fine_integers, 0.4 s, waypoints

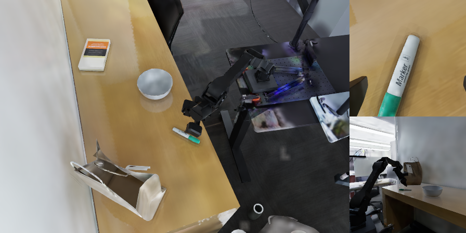R 467 267 77, 47 -11 -87, -38 -92 -9, 86. Camera 635 843 1075, -10 -53 -84, -98 18 0
46677,26720,7696,29650,-6166,7817,8600

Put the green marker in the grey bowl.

45788,29769,4427,29374,-6622,7754,8600
